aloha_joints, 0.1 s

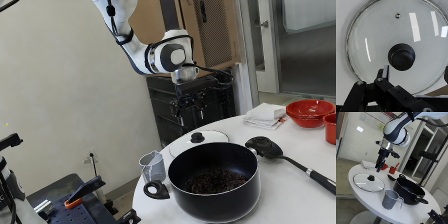R joints 12 43 2 -103 1 146 -60, 624 154 123, -2 3 -100, -95 31 2, 76. Camera 93 -501 469, 52 79 -32, 76 -60 -23
[0.203, 0.744, 0.029, -1.804, 0.026, 2.552, -1.044, 0.90]

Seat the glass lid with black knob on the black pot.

[0.238, 0.772, 0.006, -1.742, 0.005, 2.530, -1.003, 0.90]
